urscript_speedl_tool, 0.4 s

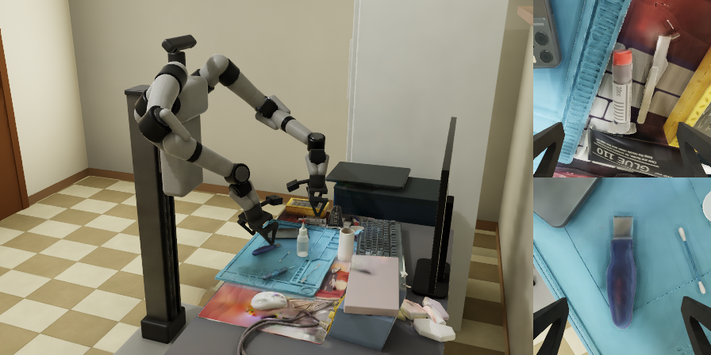R -14 781 1578, 26 94 23, 66 0 -75, 89. L 181 781 1805, 0 100 -1, -1 1 100, 89. Camera 843, 0 34 94, 100 0 0

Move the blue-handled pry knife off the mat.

speedl(in_tool([-0.001, -0.003, 0.028, -0.01, 0.00, 0.04]), a=5) # right
rq_move(134) # right
speedl(in_tool([0.000, 0.005, 0.030, -0.01, 0.00, -0.01]), a=5) # left
rq_move(163) # left
